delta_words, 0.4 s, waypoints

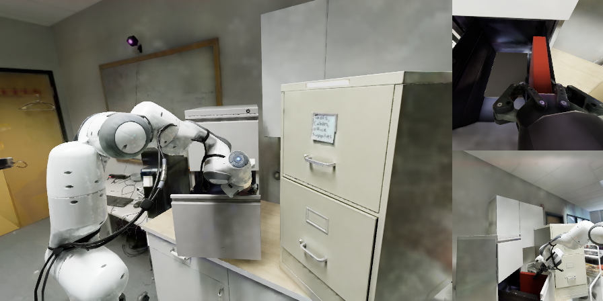R 59 454 972, 8 71 70, 99 1 -12, 53. Camera 738, -1 24 97, 100 5 0

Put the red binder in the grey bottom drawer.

R right 1 up 1 near 5 tipright 1 close 1
